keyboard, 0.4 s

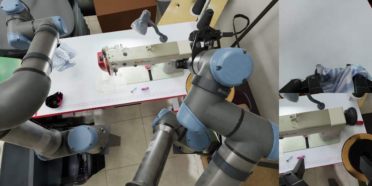R 178 567 291, 0 88 48, 100 -1 1, 88. L -523 828 525, -4 100 2, 42 0 91, 43. Camera 986, -1 96 29, 100 1 0

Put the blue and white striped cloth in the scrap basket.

L> a27 r60 s81 k1 q9 l2 x40
